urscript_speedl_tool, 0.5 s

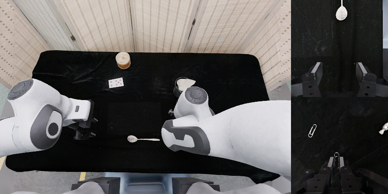R 151 782 209, 0 100 0, 80 0 -60, 7. L -229 659 158, 25 97 -6, -2 -6 -100, 51. Camera 849, -1 91 41, 100 1 0

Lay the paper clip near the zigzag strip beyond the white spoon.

speedl(in_tool([-0.052, -0.078, 0.009, -0.01, 0.01, -0.34]), a=5) # right
rq_move(254) # right
speedl(in_tool([-0.068, -0.009, -0.081, 0.06, 0.28, -0.01]), a=5) # left
rq_move(101) # left
